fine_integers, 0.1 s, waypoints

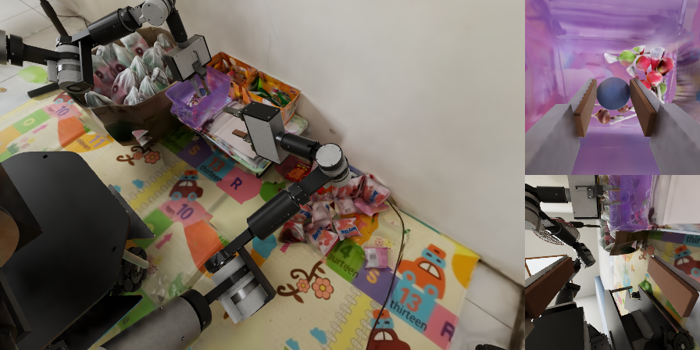R 533 -166 403, -8 95 -30, 3 -30 -95, 68. L 630 120 277, 3 -21 -98, -99 -13 0, 30. Camera 249 -546 916, 37 35 -86, 69 -72 0
53316,-16559,40293,-18767,-811,514,6845,62977,11959,27700,22474,-19769,2446,2976

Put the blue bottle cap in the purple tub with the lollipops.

53323,-16512,40312,-18813,-814,504,6860,62855,11811,23423,22508,-19776,2325,2416
